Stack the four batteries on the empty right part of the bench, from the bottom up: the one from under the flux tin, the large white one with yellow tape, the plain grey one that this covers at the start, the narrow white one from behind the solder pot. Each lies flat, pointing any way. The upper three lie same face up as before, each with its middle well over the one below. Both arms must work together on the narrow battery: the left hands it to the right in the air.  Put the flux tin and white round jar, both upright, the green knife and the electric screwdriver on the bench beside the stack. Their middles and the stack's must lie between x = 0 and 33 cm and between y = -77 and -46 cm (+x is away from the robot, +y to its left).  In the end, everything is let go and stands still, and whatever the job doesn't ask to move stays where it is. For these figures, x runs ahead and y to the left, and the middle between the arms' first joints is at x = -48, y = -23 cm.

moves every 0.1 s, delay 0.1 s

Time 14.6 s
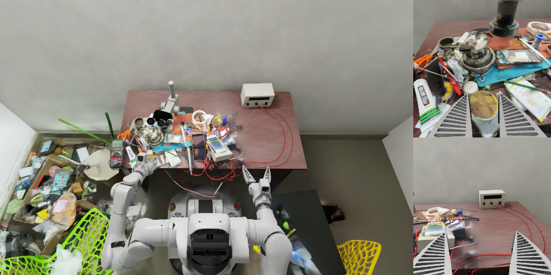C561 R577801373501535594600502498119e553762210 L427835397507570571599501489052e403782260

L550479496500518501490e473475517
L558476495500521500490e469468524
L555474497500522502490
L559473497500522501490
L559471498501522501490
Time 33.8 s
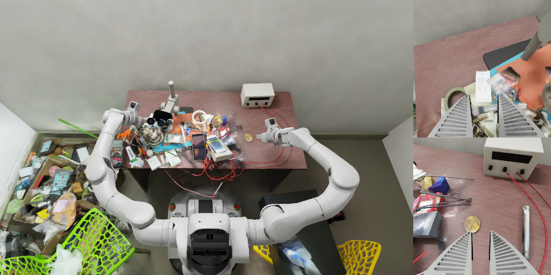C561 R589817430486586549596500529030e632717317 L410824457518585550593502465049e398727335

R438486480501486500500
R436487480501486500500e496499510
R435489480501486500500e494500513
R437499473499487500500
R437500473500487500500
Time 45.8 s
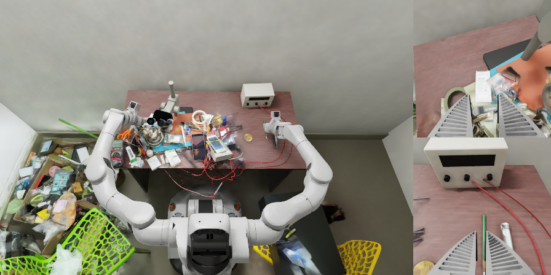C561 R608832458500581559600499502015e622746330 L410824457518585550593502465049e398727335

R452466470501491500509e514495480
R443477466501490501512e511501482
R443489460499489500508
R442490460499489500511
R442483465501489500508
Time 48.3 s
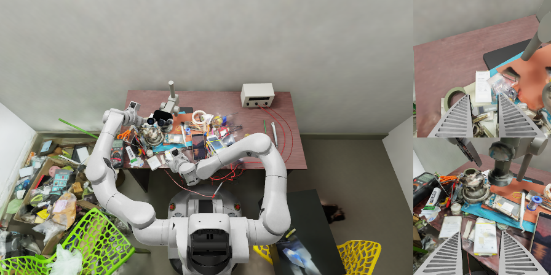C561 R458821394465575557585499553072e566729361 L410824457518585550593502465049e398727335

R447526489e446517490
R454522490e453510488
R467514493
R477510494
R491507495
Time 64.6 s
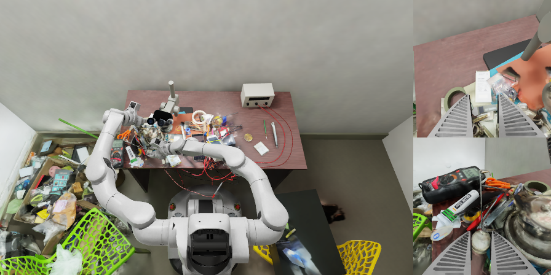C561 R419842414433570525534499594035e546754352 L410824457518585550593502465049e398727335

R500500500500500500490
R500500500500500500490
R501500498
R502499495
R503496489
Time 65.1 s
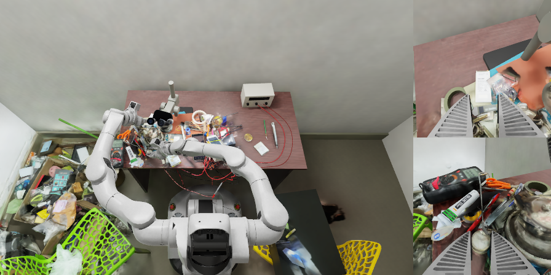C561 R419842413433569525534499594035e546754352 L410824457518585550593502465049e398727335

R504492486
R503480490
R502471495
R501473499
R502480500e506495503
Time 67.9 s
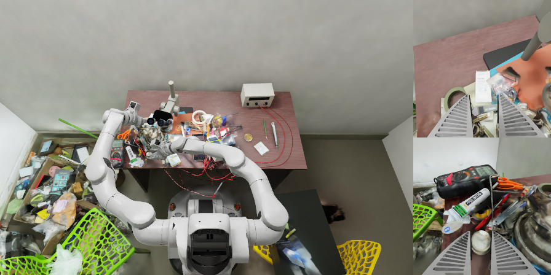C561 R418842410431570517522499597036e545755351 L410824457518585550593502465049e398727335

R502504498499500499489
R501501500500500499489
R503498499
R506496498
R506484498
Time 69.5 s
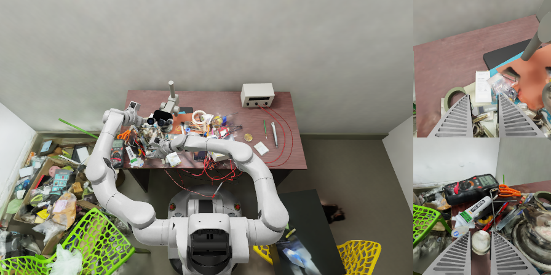C561 R420832407431571516522499597035e551749355 L410824457518585550593502465049e398727335

hold
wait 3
R508497499500501500490
R516494497500503500490
R532488495500506500490
R544484492499508500490
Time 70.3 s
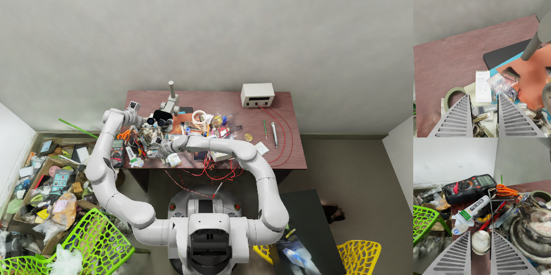C561 R425830406432571519525498597035e558748356 L410824457518585550593502465049e398727335

R557480491499509500490
R564477490499510500490e567500493
R567476490500511501490e567504486
R570484486499512500490
R569484488498512500490
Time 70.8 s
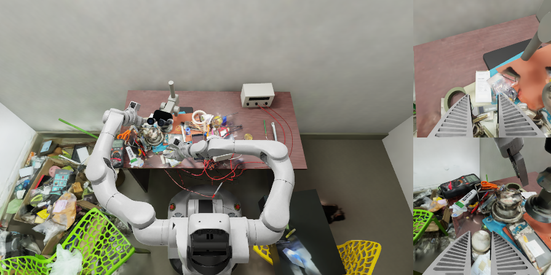C561 R453819402435570531541498591035e586746355 L410824457518585550593502465049e398727335

R568481493499511500490
R569482500499511500490e553499467
R570484504499511500490e550501462
R572496506498510499490
R571498510498509500490
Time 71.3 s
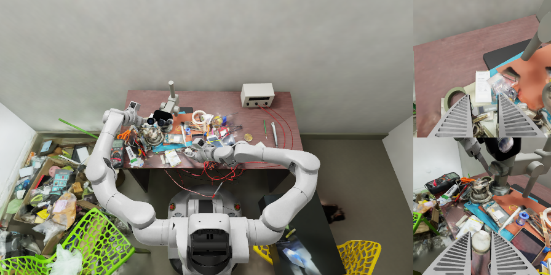C561 R486809401442570541557498582035e613743341 L410824457518585550593502465049e398727335

R569497518499509500490
R569498524500509500490
R568499526500508500490e524499460
R568500527500508500490e519500463
R569510524498508499490
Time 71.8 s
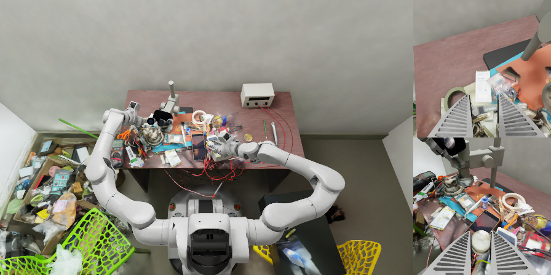C561 R519806412447570549567499574035e629740322 L410824457518585550593502465049e398727335

R567509525498509500490
R566507530499510500490
R564507532500511500490
R562508534500512500490
R560510535500512501490
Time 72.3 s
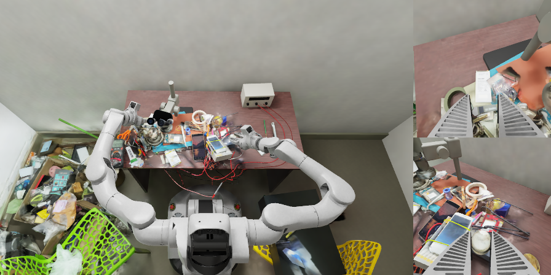C561 R551810426457571556578499562035e633739311 L410824457518585550593502465049e398727335

R557514537500514501490
R556518538499515500490
R551520539499516500490e493516513
R549521540499516501490e490520516
R541547527497514502490
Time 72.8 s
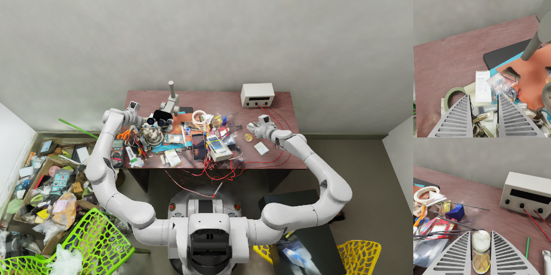C561 R581813448473569567591497540035e632743314 L410824457518585550593502465049e398727335

R536555524497513501490
R520549517499508501490
R508546508499503501490
R501537502
R498528500
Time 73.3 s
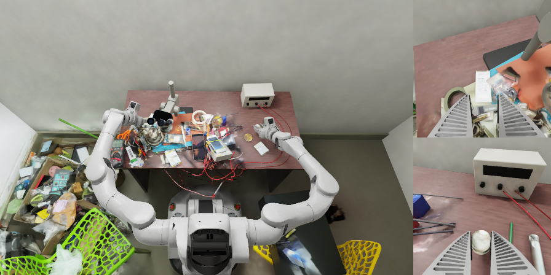C561 R594835457482571568596499526035e627752319 L410824457518585550593502465049e398727335

R497519499
R497516498
R498511498e497509498
R498509498e497509498
R498511495499500500518
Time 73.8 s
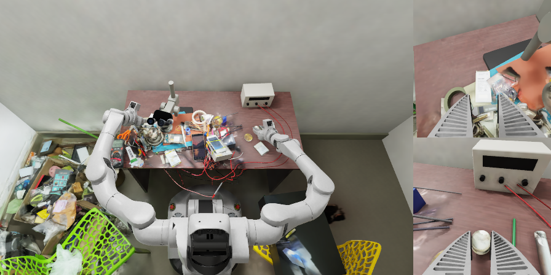C561 R594840458482570569597499526035e625755320 L410824457518585550593502465049e398727335

R498509495499500500518
R499503499500500500514
R498501500
hold
R498501500
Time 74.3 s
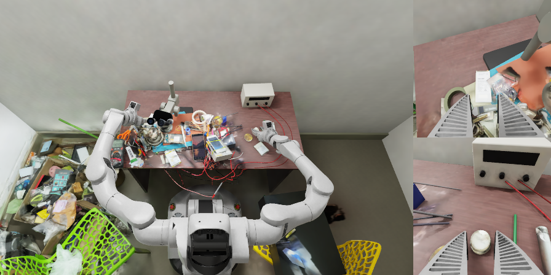C561 R594843457482571568597499526051e625757319 L410824457518585550593502465049e398727335

hold
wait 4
R500496499
R501491498
R503477496
R503466494
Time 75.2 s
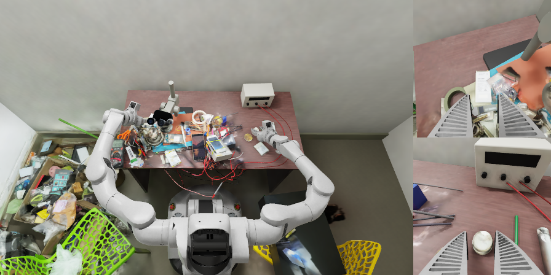C561 R593841456482571568596499527051e626755319 L410824457518585550593502465049e398727335

R495452487499499500500
R487444479498498500500
R470453470498495499507
R458468464497493499507e507491490
R449479460496492499508e503497495
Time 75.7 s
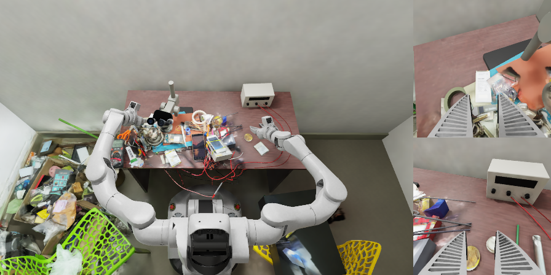C561 R584818448479572567595499531055e631747315 L410824457518585550593502465049e398727335

R448493454494492498505
R444494456494492498507
R443487462496493498505
R439488465497494499507
R437490467497495499505e484515524
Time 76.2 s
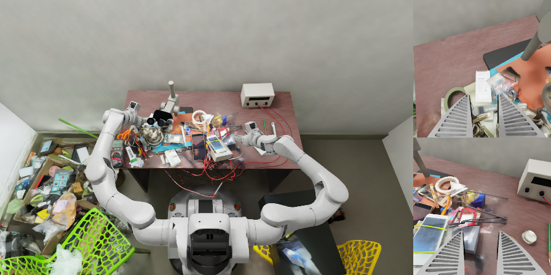C561 R558812428474577558591499542064e629747317 L410824457518585550593502465049e398727335

R435493468496495499506e477520531
R432502464494495499500
R432501467495496498505
R431496472497497499500
R435495476498497500510
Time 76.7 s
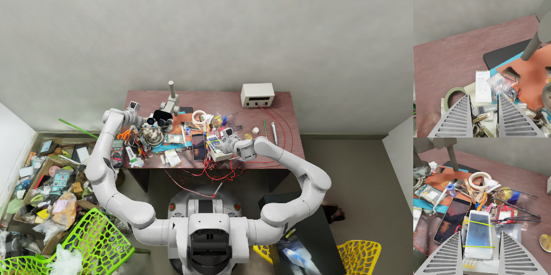C561 R528812411474582551588499547071e618751332 L410824457518585550593502465049e398727335

R445482488501499500509e480436543
R442481492501499499505e466432546
R434482491501499499500
R431495489500498499500
R432508486498498498500
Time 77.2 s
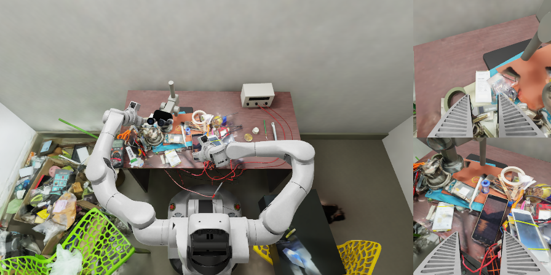C561 R498812400475585546588499548079e601730352 L410824457518585550593502465049e398727335

R438522486496499497500e431489525
R441529489496499497500e432500517
R452530493497499498500
R462531493496499498500
R475526494496500498500e467501501
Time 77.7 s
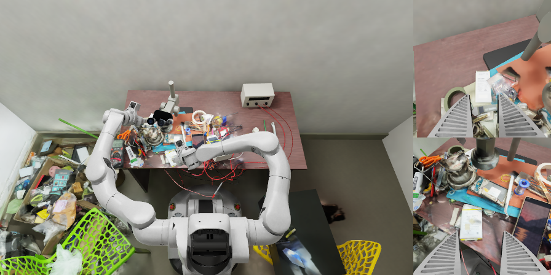C561 R471823396478588542587499549079e572727361 L410824457518585550593502465049e398727335

R483519495497499499500e474492500
R491506500
R497500502
R501500501
R502501500
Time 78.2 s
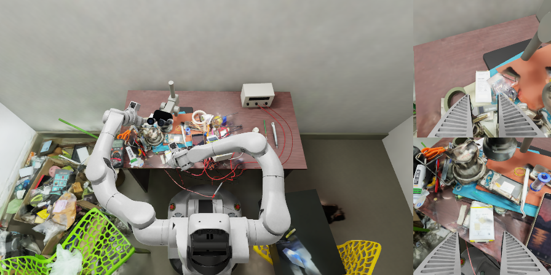C561 R464829395478590539586499550079e563727361 L410824457518585550593502465049e398727335

R502501500
R502501500
hold
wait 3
R498511504
R496523508
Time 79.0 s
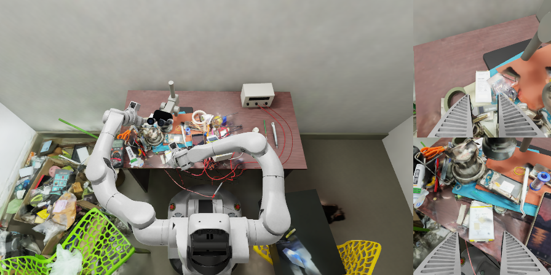C561 R465830395479590538587499550079e562727361 L410824457518585550593502465049e398727335

R494530509
R493532508e482506498
R494525505e483500498
R493513506
R495508504
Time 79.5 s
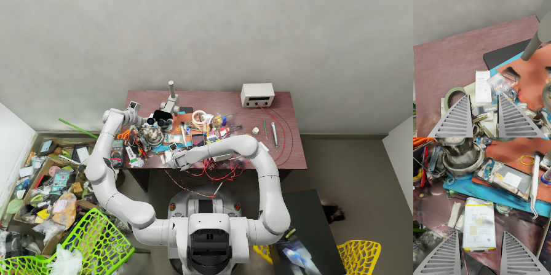C561 R463842400479590538587499550079e557731360 L410824457518585550593502465049e398727335

R497509501
R497507500e491496499
R498505500e491494499
R496499502
R498500502
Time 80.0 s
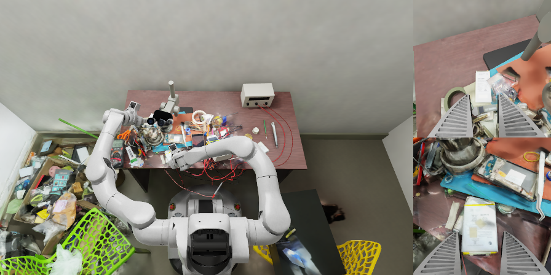C561 R462846400479590538587499550079e555730360 L410824457518585550593502465049e398727335

R499501500500501499471
R499501499500501499471
R499501499500500500487
R499501498500499500487
R499501498500500500487
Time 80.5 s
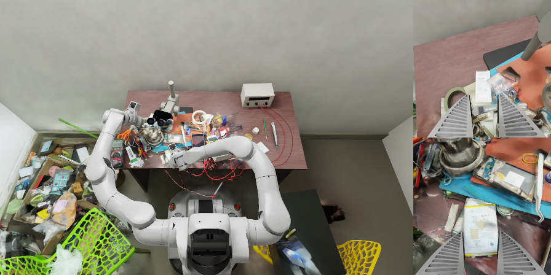C561 R462846401480590539587499549064e554730360 L410824457518585550593502465049e398727335

R500500495
R501500491
R503496485
R505492482e503484502
R503480488e502475502
R501470497
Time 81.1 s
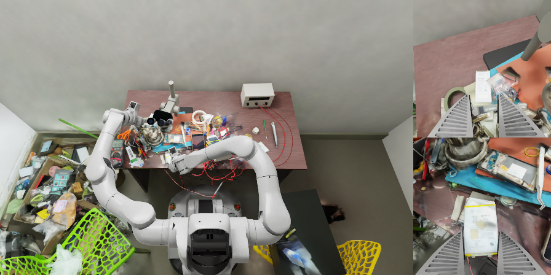C561 R463844394480590538587499549064e555728360 L410824457518585550593502465049e398727335

R499472500
R501479501
R501489501
R501495502e499491500
R501498501e499494500
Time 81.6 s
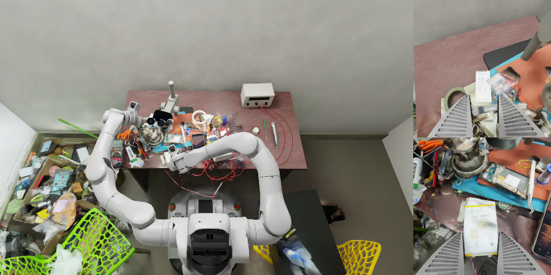C561 R463835393479590538587499549064e556720361 L410824457518585550593502465049e398727335

R500498502
hold
hold
R508490501
R515482502
R529468505
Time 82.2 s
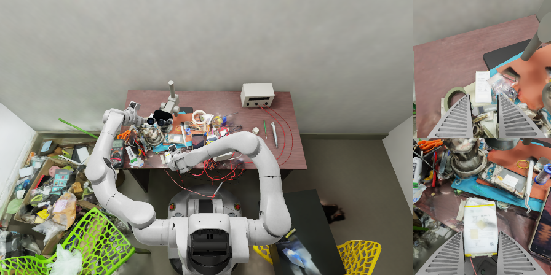C561 R465833393479590538587499550064e558717360 L410824457518585550593502465049e398727335

R539459506
R550457508500499500490
R556458509
R563466512501499500490
R564471514501498500490
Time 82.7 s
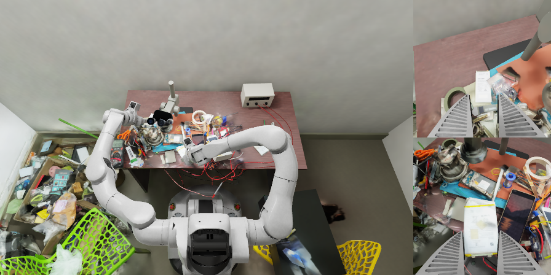C561 R487816395479590538586499551064e580702357 L410824457518585550593502465049e398727335

R566480513501497500490
R567486514501497501490
R568492513500497501490e562511464
R567494514500497501490e557519462
R570500512
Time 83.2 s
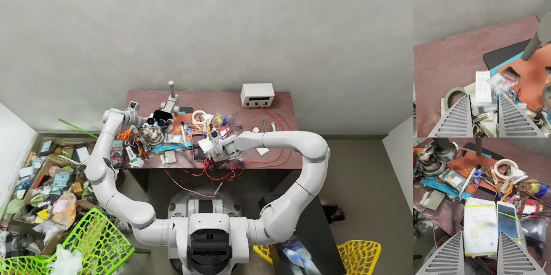C561 R519809402477590537583498556064e609698342 L410824457518585550593502465049e398727335

R570501512500499500490
R568501515500498500490
R568503516e530530463
R570506516e526533465
R571513511499501501490
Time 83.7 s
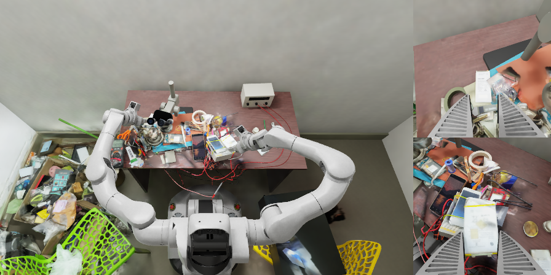C561 R552810410475590536580498560064e627708325 L410824457518585550593502465049e398727335

R569517511
R567516514
R566519515500503500490
R565521515500503500490
R557533514
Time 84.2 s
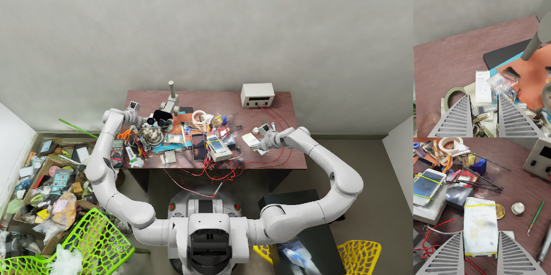C561 R585818417475590536580498560064e633719314 L410824457518585550593502465049e398727335

R550544511499502500490
R532548504
R517546500
R506537497
R503529496
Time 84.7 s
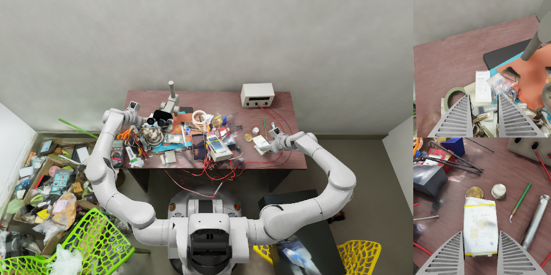C561 R602836422476590537581498558064e633724315 L410824457518585550593502465049e398727335

R501520497
R500514498
R500509500
R501506500
R501504500500501500516
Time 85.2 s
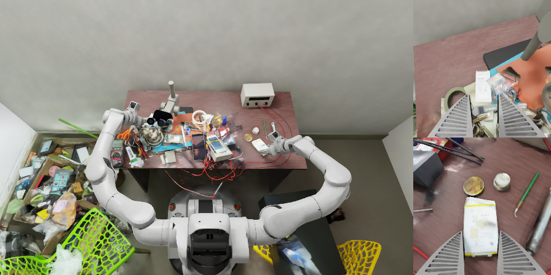C561 R602844421476590536581499558064e632726317 L410824457518585550593502465049e398727335

R501502500500501500516
R500501500500500500514
hold
hold
hold
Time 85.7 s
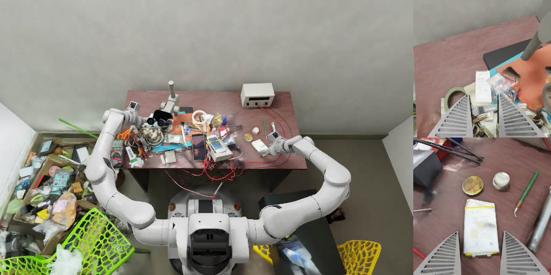C561 R603845421476590536582499558079e632726317 L410824457518585550593502465049e398727335

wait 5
R500495500
R501490499
R502476498
R503464496
R492449494
R481440492
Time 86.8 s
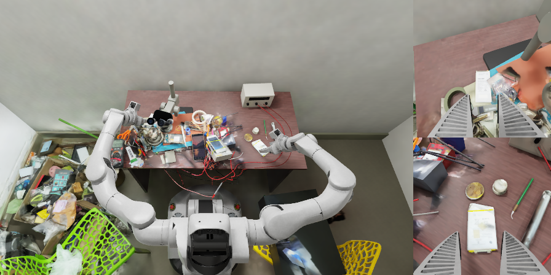C561 R602834420476590536581499558079e633724314 L410824457518585550593502465049e398727335

R460451491
R443465489
R435477485501499501492
R435481484501499500492
R434485484500500500495
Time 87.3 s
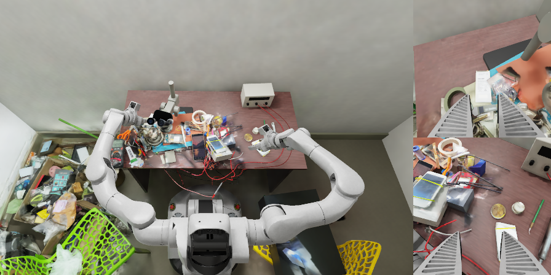C561 R578815415475589537582499557073e633718314 L410824457518585550593502465049e398727335

R433488484
R432492484500500499500
R431494485500501499500
R431497484500502499500e477494539
R431499484500502499500e472499541
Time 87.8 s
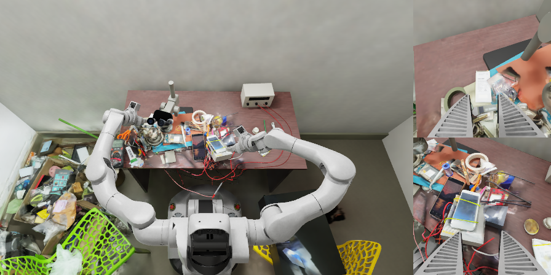C561 R544808408476589539584498555070e625710327 L410824457518585550593502465049e398727335

R432508479498503500500
R431507481499503500500
R430506484500503500500
R430507484500503499500
R431512488499505499500
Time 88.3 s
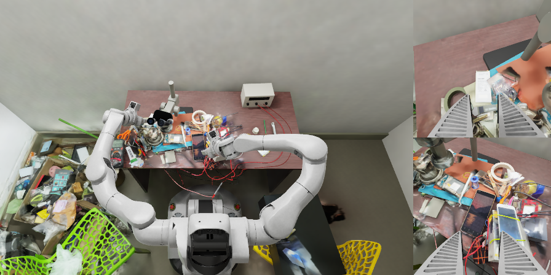C561 R510808401478588541587499548070e605708347 L410824457518585550593502465049e398727335

R431516491499507499500
R432523495500508500500
R433528497500509500500e421518518
R437533501499510499500e420522509
R441534507500511499500
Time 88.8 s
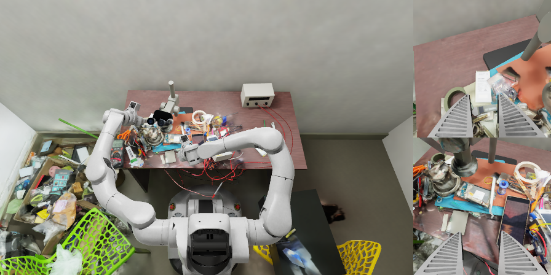C561 R477816400484588544594499535070e571715360 L410824457518585550593502465049e398727335

R451533505500510499500
R460530503500508500500
R473521501500505500500e463517490
R483515500499504499500e474510492
R492507501
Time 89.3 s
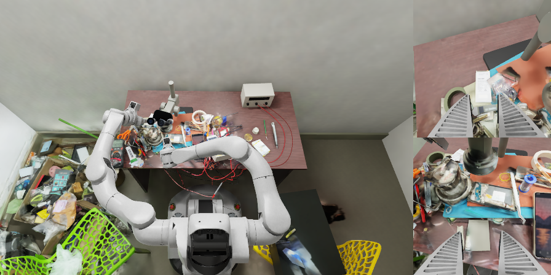C561 R457829403491588546598499521070e545727358 L410824457518585550593502465049e398727335

R498504498
R502502498
R503502499
R503502499
R503502498
R502502499
R502501499
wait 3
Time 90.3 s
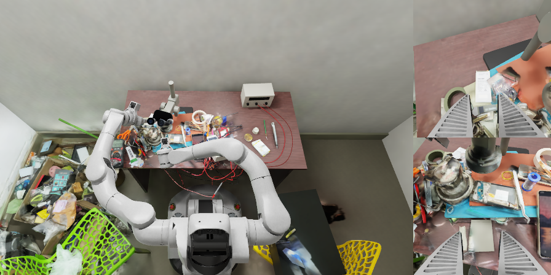C561 R455830403492588546598499520070e542729357 L410824457518585550593502465049e398727335

hold
R500511505
R499522510
R496529511
R494530511
R495524508
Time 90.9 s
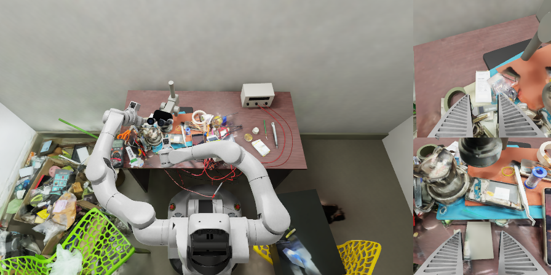C561 R456838407493589546598498519070e540734356 L410824457518585550593502465049e398727335

R495517505e498520495
R496511504e499516496
R497509502
R498505503
R497503502
